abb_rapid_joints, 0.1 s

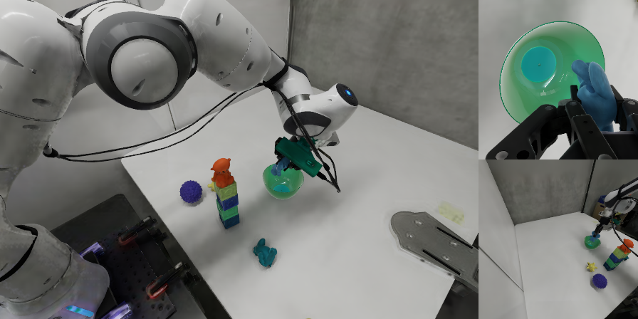R joints -10 49 -2 -86 29 121 -43, 666 -46 151, -8 42 -90, -24 87 43, 31. Camera 180 -409 733, 46 57 -68, 75 -66 -5
MoveAbsJ [-10.0,49.2,-1.8,-86.0,28.8,121.3,-43.3], vmax, fine, tool0;
g_MoveTo 31.3;

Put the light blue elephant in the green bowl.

MoveAbsJ [-9.9,51.5,-1.6,-82.3,28.6,117.9,-41.0], vmax, fine, tool0;
g_MoveTo 0.0;
